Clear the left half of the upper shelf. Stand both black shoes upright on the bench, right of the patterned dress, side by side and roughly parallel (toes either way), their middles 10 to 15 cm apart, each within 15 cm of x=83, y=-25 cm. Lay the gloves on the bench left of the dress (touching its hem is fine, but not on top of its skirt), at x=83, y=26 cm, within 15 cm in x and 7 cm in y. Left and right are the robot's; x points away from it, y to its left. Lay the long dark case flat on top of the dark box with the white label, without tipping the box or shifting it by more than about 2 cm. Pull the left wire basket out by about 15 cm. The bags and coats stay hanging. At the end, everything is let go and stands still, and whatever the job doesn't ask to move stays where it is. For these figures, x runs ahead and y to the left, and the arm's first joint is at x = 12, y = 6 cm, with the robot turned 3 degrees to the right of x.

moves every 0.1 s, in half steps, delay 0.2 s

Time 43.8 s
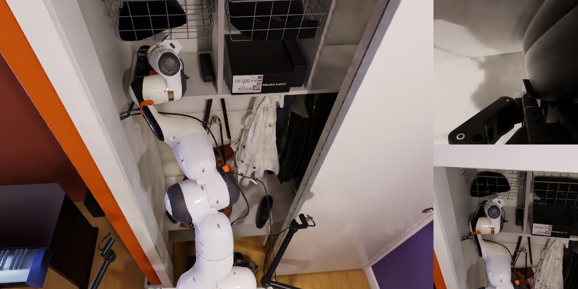C551 R436670513467542585406483471008e491686354

R520500429498502493493
R533500395499502492493
R545502368499502492494
R556504349499502492494
R565504341500502490494
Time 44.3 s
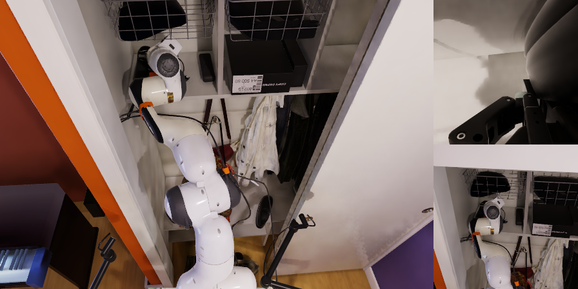C551 R437669508468542585405485472007e492683349

R570500334502504488494
R574500333502504488494
R574498333503504487494
R575498334502504486494
R574498335500504487494
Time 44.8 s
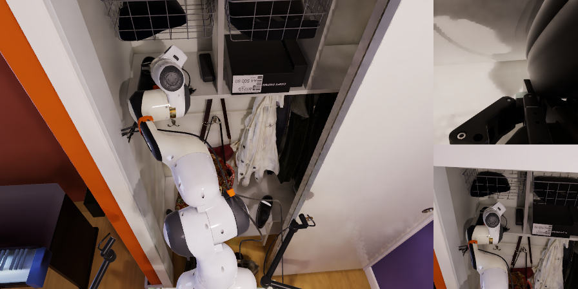C551 R445667486471545584404489473006e495674325

R573500337499504486494
R570500337499502486494
R553500377500502490494
R535500414
R520502451
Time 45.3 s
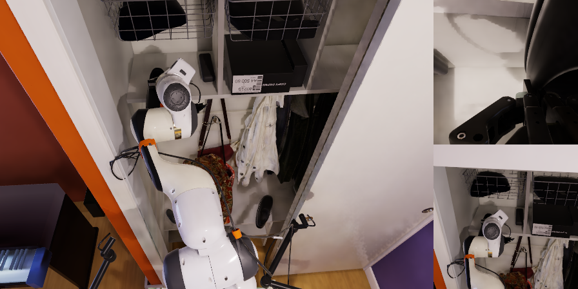C551 R456666462477548584403497475006e497673301

R510502475
R509498486
R507494488
R507490488
R506488489
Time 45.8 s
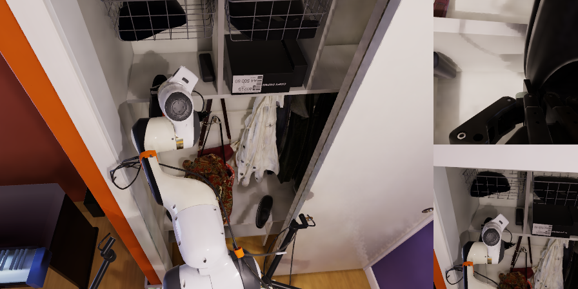C551 R459667455478550584403498475006e497674292

R504492493
R503496497
hold
R498500506
R498500506
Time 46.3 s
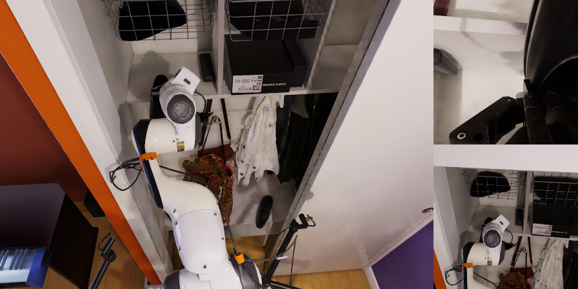C551 R460666453477548585403499475006e497674290

R496498505
R496498505
R496498505
R498498506
R499498504
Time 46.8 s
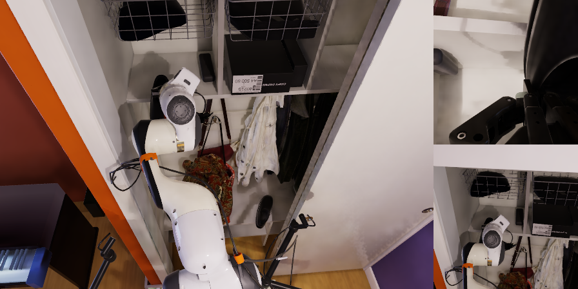C551 R460666453478548585403499475006e497674290

R499498504
R499498504
R497498503
R499496502
R499496502
R499496502
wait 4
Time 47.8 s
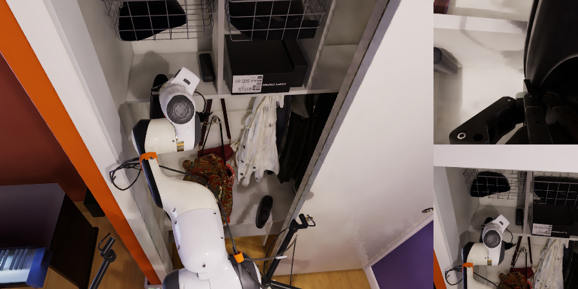C551 R460666454478548585403499475006e497675290

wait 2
R528504451492508501495
R556506404483518499495
R587524364474526497495
R606540338471532494495
R612588362472530493495
R614630397472530493495
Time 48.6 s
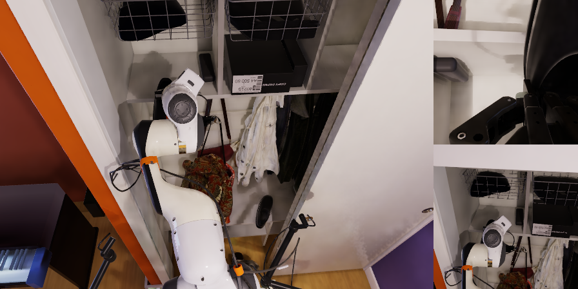C551 R466666445482554582402497481006e496676284

R609670447474524494495
R604688485474520497495
R597692505476518498494
R594686515481516497494
R588680519483514496494
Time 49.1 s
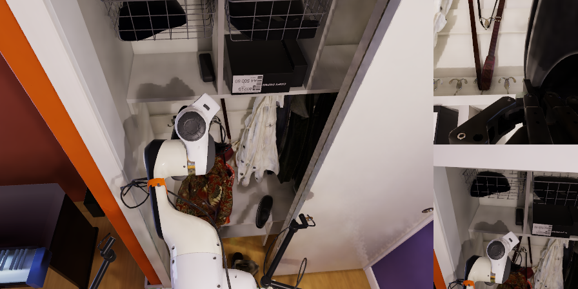C551 R484691432495569572400497496006e493681272

R586676519483512496494
R584676518483510496494
R582674516484508494494
R581676515484508494494
R579676514484508494494
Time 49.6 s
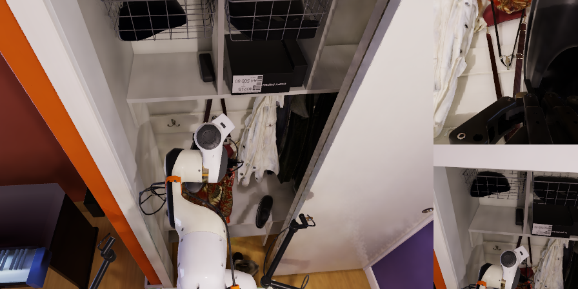C551 R498723437500578563400496505006e493679278

R575678510487508494494
R573678509487506494494
R569680505488506495494
R567680504489506494494
R565682500491506495494
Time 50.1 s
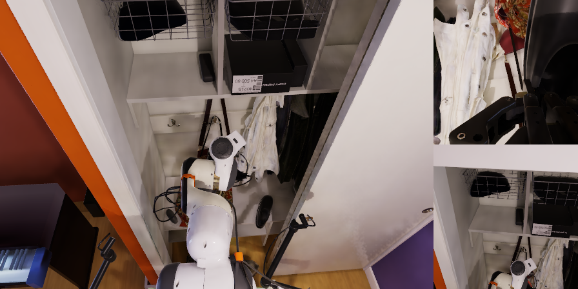C551 R511752440504583556401497512006e494675291

R562682497491506495494
R559684495494506495494
R556684492495506496494
R553684489495506496494
R549686488497506497494
